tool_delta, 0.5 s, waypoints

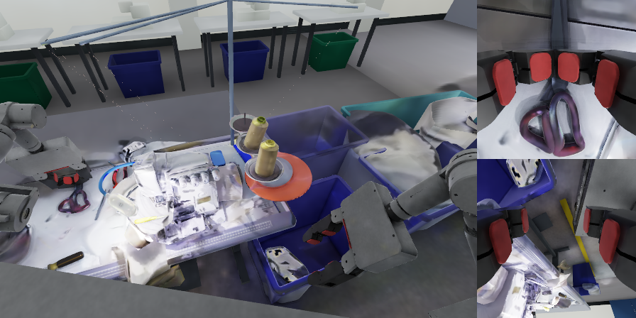R 227 689 270, -37 93 3, -9 -1 -100, 106. L -689 768 620, -13 95 27, 92 2 39, 1. Base. Head 8 45. Camera 774, 0 71 71, 100 -1 0

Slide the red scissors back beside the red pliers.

R500500500500500500499 L502504500499501501499 B500500500 E500500
